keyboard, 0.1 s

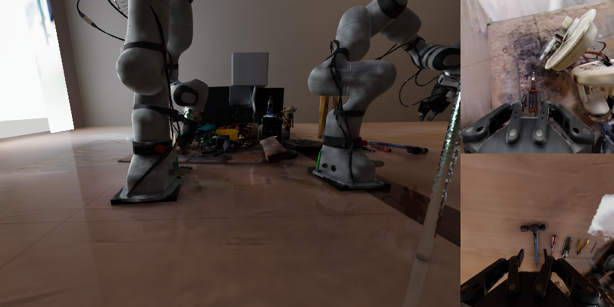R 995 68 1029, -5 94 33, -99 -1 -13, 50. L -243 224 998, -32 94 10, 30 0 96, 38. Camera 245, 0 23 97, 100 0 0

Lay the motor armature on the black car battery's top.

R> x1 L> x4
